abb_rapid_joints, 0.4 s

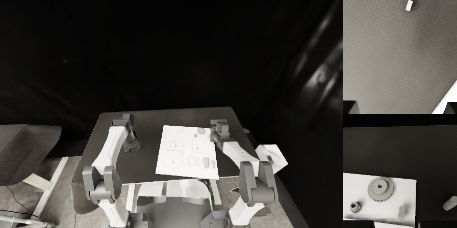R joints 0 100 64 -1 1 0, 466 -252 90, 80 -1 -60, -1 -100 0, 10. L joints -1 104 98 -73 -5 -26, 341 242 145, 18 8 -98, 43 -90 0, 32. Camera -58 20 865, 70 0 -72, -2 -100 -2
T_ROB_R: MoveAbsJ [0.1,99.6,63.8,-1.1,0.5,0.3], vmax, fine, tool0;
T_ROB_R: g_MoveTo 9.7;
T_ROB_L: MoveAbsJ [-1.0,104.1,97.5,-72.9,-5.2,-25.7], vmax, fine, tool0;
T_ROB_L: g_MoveTo 31.9;

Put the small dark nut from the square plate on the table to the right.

T_ROB_R: MoveAbsJ [-9.1,96.1,60.8,-0.5,0.2,0.0], vmax, fine, tool0;
T_ROB_R: g_MoveTo 0.0;
T_ROB_L: g_MoveTo 31.7;
